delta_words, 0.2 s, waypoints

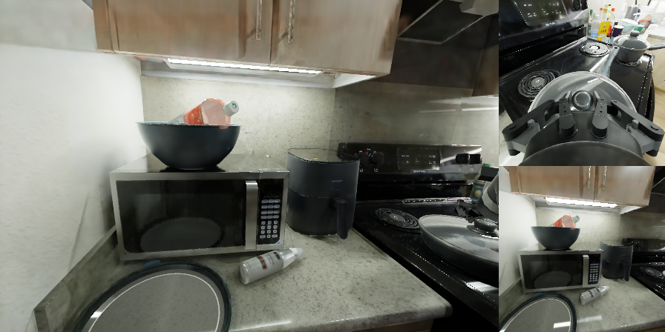R 647 241 496, 55 60 58, 73 0 -69, 43. Camera 417, 1 22 98, 100 -3 0

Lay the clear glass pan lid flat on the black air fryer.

R up 50 tipaway 0 close 40
